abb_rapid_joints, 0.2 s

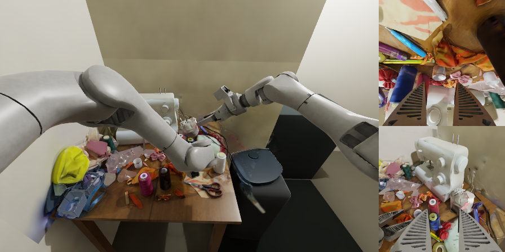R joints 12 -41 -53 -82 40 -50 39, 711 -50 235, 41 61 -67, 83 -56 0, 67. L joints -45 2 138 -98 24 51 -67, 614 84 85, 66 34 -68, -45 89 1, 70. Base. Camera 49 23 661, 82 -1 -57, 0 -100 2
T_ROB_R: MoveAbsJ [11.5,-40.8,-53.1,-82.3,40.4,-49.7,38.5], vmax, fine, tool0;
T_ROB_R: g_MoveTo 67.5;
T_ROB_L: MoveAbsJ [-44.8,2.0,138.1,-97.9,23.7,51.4,-67.0], vmax, fine, tool0;
T_ROB_L: g_MoveTo 69.9;
Set_base [0.0,0.0,0.0];

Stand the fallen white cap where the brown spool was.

T_ROB_R: g_MoveTo 68.9;
T_ROB_L: MoveAbsJ [-47.7,0.2,139.0,-100.3,20.4,53.1,-65.8], vmax, fine, tool0;
T_ROB_L: g_MoveTo 70.4;
